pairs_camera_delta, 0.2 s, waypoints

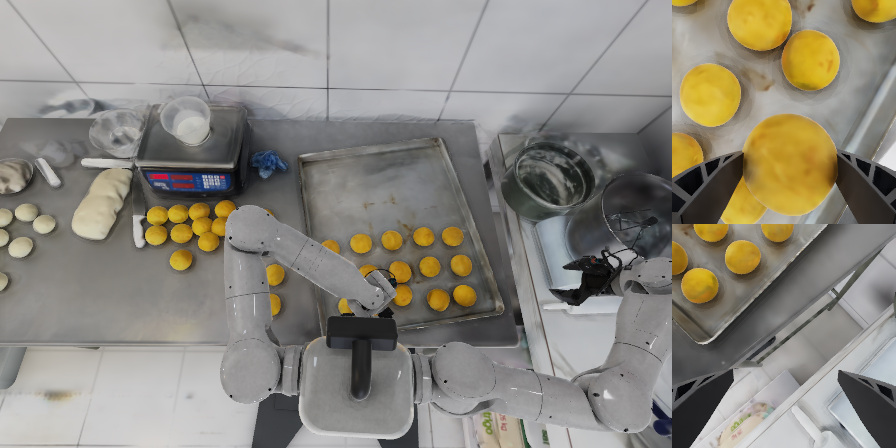R 659 166 1009, -34 11 93, 65 -69 32, 89. L 119 240 1050, 15 29 95, 63 71 -31, 72. Camera 1135, 1 -41 -91

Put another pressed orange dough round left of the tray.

R: position x=+0 y=+0 z=+0 rotation rx=+0.0 ry=+0.1 rz=+0.1 grip=+1 | L: position x=+0 y=-3 z=-1 rotation rx=+0.1 ry=-0.1 rz=-0.3 grip=-2
